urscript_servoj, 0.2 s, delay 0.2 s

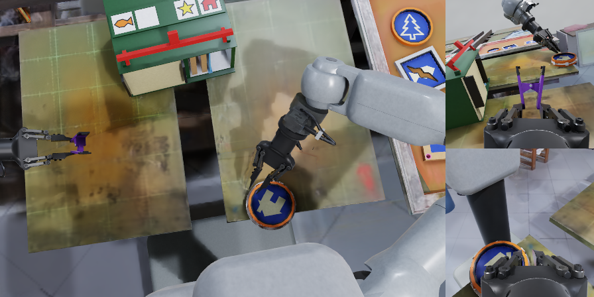R joints 45 34 -97 105 47 16 -72, 266 -100 77, -52 51 -69, 70 71 0, 20. L joints 0 -16 42 -74 -58 -25 85, 426 291 129, -2 -93 -38, -98 9 -17, 30. Camera 112 5 1153, 24 -4 -97, -18 -98 0
servoj([0.7835, 0.5880, -1.6983, 1.8322, 0.8227, 0.2740, -1.2618]) # right
rq_move(199) # right
servoj([0.0059, -0.2811, 0.7353, -1.2904, -1.0201, -0.4298, 1.4822]) # left
rq_move(170) # left

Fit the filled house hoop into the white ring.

servoj([0.5626, 0.4871, -1.5529, 1.8553, 0.9110, 0.2371, -1.2371]) # right
rq_move(196) # right
rq_move(255) # left
